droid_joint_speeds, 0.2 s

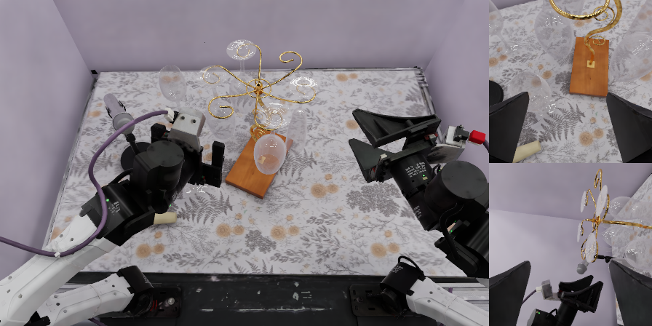R joints 43 35 57 -23 26 81, 210 -165 414, 96 29 0, 5 -16 -99, 89. L joints -48 52 58 -28 -26 -10, 248 133 294, 89 -32 -33, -34 -94 0, 89. Camera -169 26 934, 52 2 -86, 0 -100 -3

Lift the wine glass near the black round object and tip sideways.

[0.00, 0.00, 0.00, 0.00, 0.00, 0.00, 0.00, 0.12, -0.22, -0.52, 0.32, -0.14, -0.08, 0.00]
